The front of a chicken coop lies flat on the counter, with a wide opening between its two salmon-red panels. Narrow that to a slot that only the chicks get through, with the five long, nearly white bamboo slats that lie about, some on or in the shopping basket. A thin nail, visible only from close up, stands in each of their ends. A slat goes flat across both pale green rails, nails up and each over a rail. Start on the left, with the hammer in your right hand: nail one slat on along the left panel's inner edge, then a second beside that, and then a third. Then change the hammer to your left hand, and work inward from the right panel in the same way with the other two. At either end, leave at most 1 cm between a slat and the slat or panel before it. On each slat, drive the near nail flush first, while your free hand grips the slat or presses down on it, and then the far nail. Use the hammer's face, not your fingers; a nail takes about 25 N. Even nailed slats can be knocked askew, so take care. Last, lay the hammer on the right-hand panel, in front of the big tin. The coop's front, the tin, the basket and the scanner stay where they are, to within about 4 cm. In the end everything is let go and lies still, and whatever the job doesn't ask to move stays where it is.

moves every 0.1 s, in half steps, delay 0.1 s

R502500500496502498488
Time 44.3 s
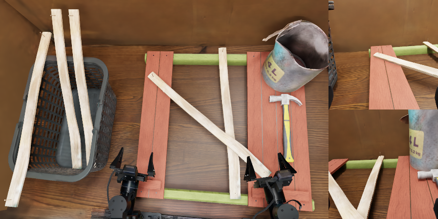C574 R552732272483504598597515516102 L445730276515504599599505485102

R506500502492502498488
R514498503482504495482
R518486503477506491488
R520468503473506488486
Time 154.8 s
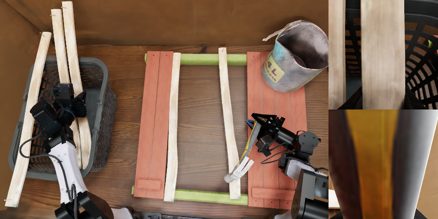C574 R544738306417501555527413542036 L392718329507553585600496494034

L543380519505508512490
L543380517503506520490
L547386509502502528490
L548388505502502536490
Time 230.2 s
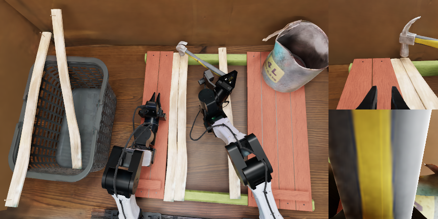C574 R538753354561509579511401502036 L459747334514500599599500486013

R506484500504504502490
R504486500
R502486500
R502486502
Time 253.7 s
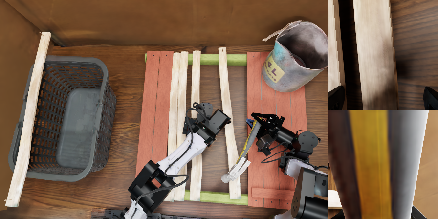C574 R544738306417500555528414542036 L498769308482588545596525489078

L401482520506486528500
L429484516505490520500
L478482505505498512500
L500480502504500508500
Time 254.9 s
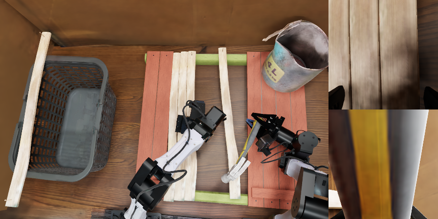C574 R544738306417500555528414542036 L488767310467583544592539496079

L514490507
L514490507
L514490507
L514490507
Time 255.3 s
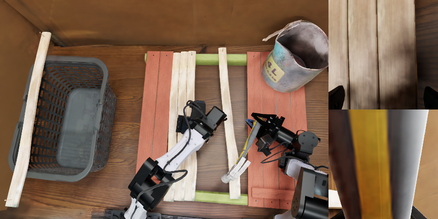C574 R544738306417500555528414542036 L489767310467583544592539497079

L512492505
L506496502
hold
hold
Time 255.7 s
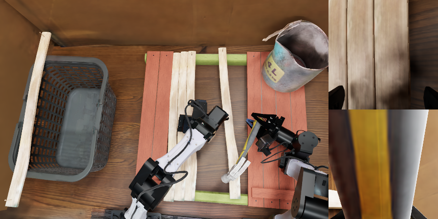C574 R544738306417500555528414542036 L490766311467583545593538497079

hold
L502492500
L504482500
L510468507498500496483
L513458513496500492483
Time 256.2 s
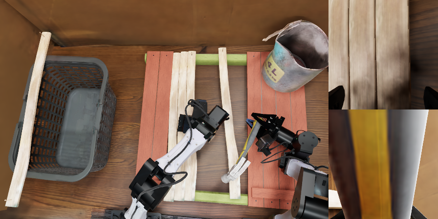C574 R544738306417500555528414542036 L490764311467583544592539497070

L514466527487500483474
L510482537478498473481
L505502546470500466473
L499512552464500462481
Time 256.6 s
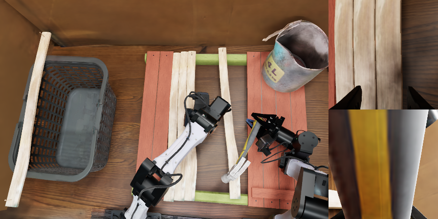C574 R544738306417500555528414542036 L492758317474589538595530497034

R492500498502498500490 L505514550462504460479
R484500497502496498490 L513514547463506456487
R463504492504492498490 L518520537470506460494
R443506489506488498490 L518524529474506465500
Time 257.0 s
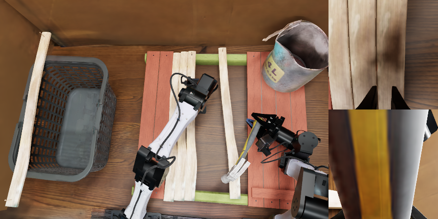C574 R544738306416500555527413541036 L491760326488597521599513497013

R425508484508484498490 L517524513481508475500
R421514481506484496490 L514522505489508481500
R423518481506484496490 L510512497493506486500
R423516482508486496490 L504506496495504490500
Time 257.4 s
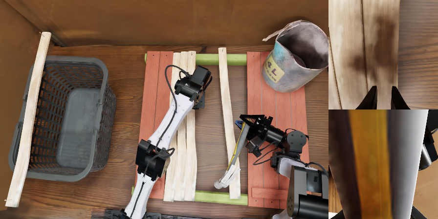C574 R531738304411499546521410538036 L493763328496599514600505495013

R423518482506486496490 L502506498496504492500
R423516482508486496490 L500506498496504494500
R423514484508486496490 L498506498496504494500
R423512486510486495490 L498506498496504494500
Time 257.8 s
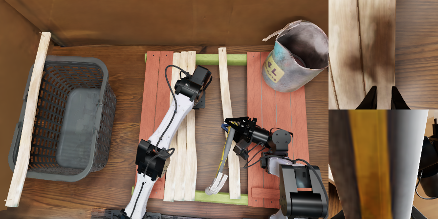C574 R518740301407499537515408536036 L493763328497599514600504494013

R423508488512486495490 L498504498496502494500
R421504491514486497490 L498504498
R448500499512492497490
R452498501510494497490
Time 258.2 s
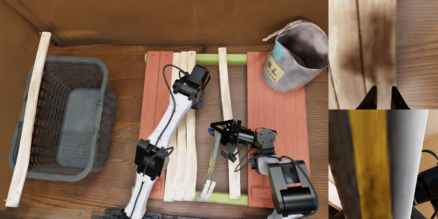C574 R507742298404500529510406533036 L493763328499599513600502493013

R454496501510494497490
R448498497508490498490
R462498498506494500490
R468498500508494500490
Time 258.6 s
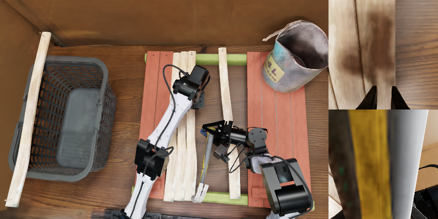C574 R501743297403500525507405530036 L493764327499599512600501493013

R470496502508494500490
R468494500510494499490
R468494498510494499490
R470496500510494497490
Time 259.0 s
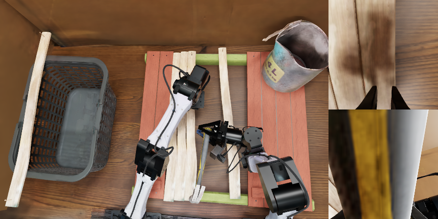C574 R498743296403500523506404527036 L493764327499599512600501493013

R474496502508496500490
R476494501516496497490
R474494500524496497490
R478492499528496496490
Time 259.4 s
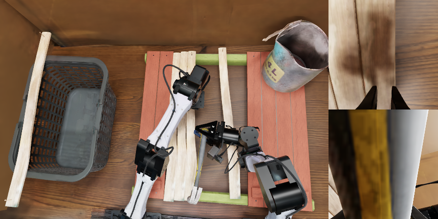C574 R495743296402501521504402522036 L493764327499599512600501493013

R484494499524496497490
R488494501516498497490
R488492503510498499490
R488492501506498500490
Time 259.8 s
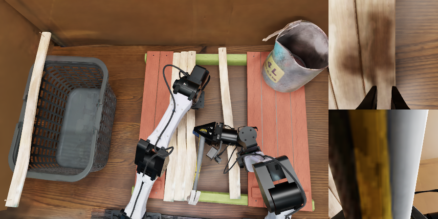C574 R494744296402501521502401513036 L493764327499599512600501493013

R488490501
R488492501
R490492501
R494494500
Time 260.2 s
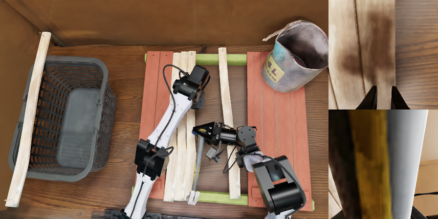C574 R493743296402501520502401511036 L493764327499599512600501493013

R498496500
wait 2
L500510500
L500516500
L498518498
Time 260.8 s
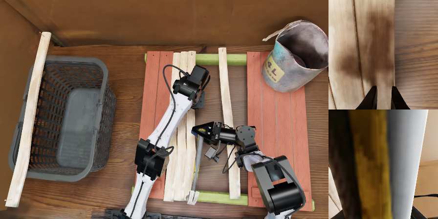C574 R493743296402501520502401511036 L493765328500599512600501493013

L498514498
L500510498
L496516498
L494520498
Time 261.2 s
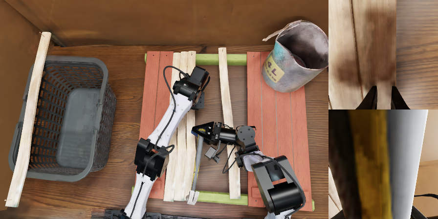C574 R493743296402501520502401511036 L493766328500599513600501493013

L492524498
L492524498
L494524498
L494524498
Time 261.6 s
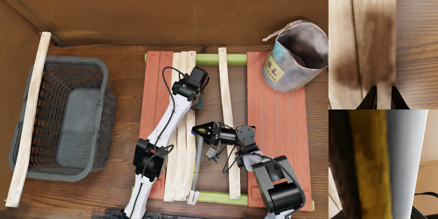C574 R493743296402501520502401511036 L493766328501599513600500493013

L494524498
L494524498
L492524498
L494524498
L494524498
R496498502488500501490 L492524498
R492500504476500501490 L492524498
R492496504444500509490 L492524498
R496492504421500517490 L492524498
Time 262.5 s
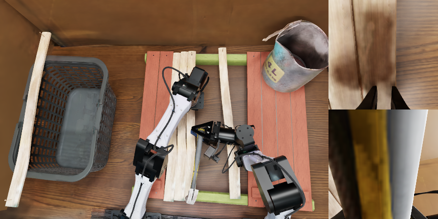C574 R492744297402503520502403523036 L493766328501599513600500493013

R500492502480500505490 L494524498
R500494500550500491490 L492524498
R502498498613498479490 L492524498
R502498498647498471490 L492524498
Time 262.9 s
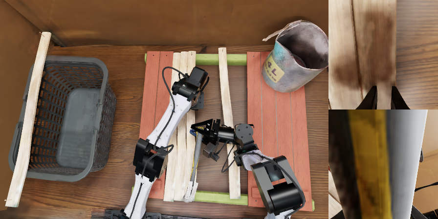C574 R492744297402503521502402521036 L493766328501599513600499493013

R502498498569498488490 L492524498
R502498496482500505490 L492524498
R502500498423500517490 L494524498
R502504498379500523490 L492524498
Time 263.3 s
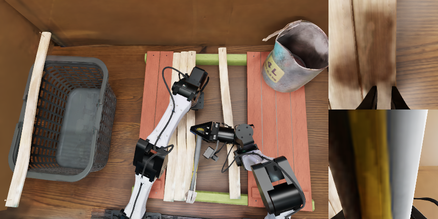C574 R492743297402502520500400508036 L493766328501599513600499493013

R502504498447500511490 L494524498
R502504498528500494490 L494524498
R502506498601498480490 L492524498
R502506498641498472490 L492524498
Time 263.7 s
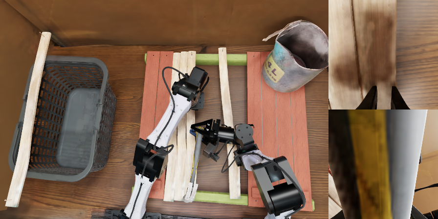C574 R492743297402502521502402520036 L493766328501599513600499493013

R502506498565498486490 L494524498
R502506498480500503490 L494524498
R502506498421500517490 L492524498
R502506498377500525490 L494524498
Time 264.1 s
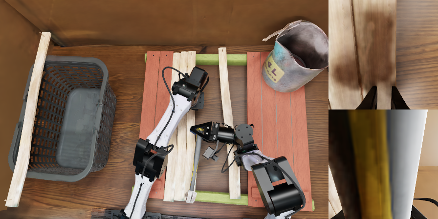C574 R492743297402502520499400508036 L493766328501599513600499493013

R502508498445500511490 L492524498
R502512498526500494490 L492524498
R502512498601500478490 L494524498
R502514498641498472490 L492524498
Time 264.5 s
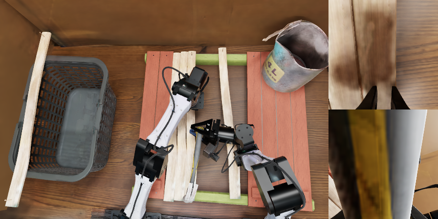C574 R492742297402502520502402519036 L493766328501599513600499493013

R502514498563500486490 L492524498
R502514498476500503490 L494524498
R502514498417500515490 L494524498
R504514498375500523490 L492524498
